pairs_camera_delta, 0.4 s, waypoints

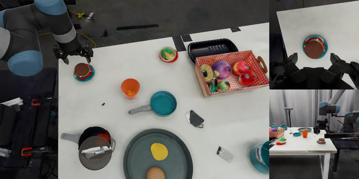R -245 -122 748, 0 46 89, 100 -6 4, 85. Camera 708, 0 -45 -89

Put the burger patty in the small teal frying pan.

position x=+0 y=+21 z=+42 rotation rx=+0.0 ry=+0.0 rz=-0.1 grip=-1
